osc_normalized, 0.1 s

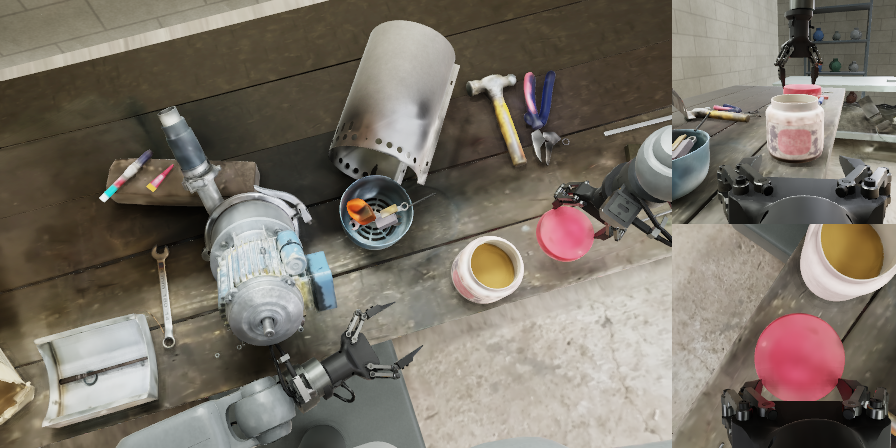R 313 -584 113, 1 0 -100, 82 57 1, 84. L 226 -237 85, 25 -95 -18, -97 -25 0, 89. Camera 186 -95 1073, 25 -7 -97, -29 -96 0

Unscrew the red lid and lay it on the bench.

[-0.001, -0.040, -0.076, 0.000, -0.001, -0.069, 0.02, -0.029, 0.088, 0.000, 0.004, 0.000, -0.019, -1.00]
